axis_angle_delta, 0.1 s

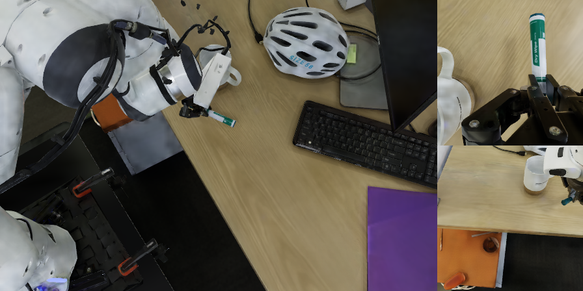R 512 132 81, 22 -25 -94, -86 -51 -6, 16. Camera 235 -329 1167, 21 30 -93, 82 -57 0

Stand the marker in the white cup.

position: 1.4 1.6 4.8; rotation: 0.94 0.29 -0.16 12.1; gripper: 0.0
